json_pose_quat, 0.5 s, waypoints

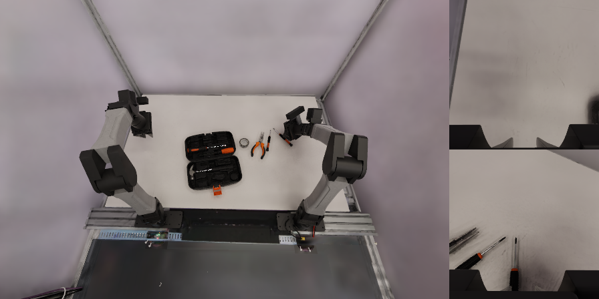R 436 -304 27, 58 42 -69, 59 -81 1, 30. L 348 386 128, 39 6 -92, 14 -99 0, 30. Camera -123 14 843, 49 1 -87, 2 -100 0
{"right": {"position": [0.436, -0.304, 0.027], "rotation": [0.119, -0.874, -0.289, -0.372], "gripper": 0.030}, "left": {"position": [0.348, 0.386, 0.128], "rotation": [0.014, -0.977, -0.069, -0.200], "gripper": 0.030}}

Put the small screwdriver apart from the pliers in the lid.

{"right": {"position": [0.425, -0.301, 0.016], "rotation": [0.119, -0.881, -0.284, -0.360]}, "left": {"rotation": [0.016, -0.977, -0.073, -0.198]}}
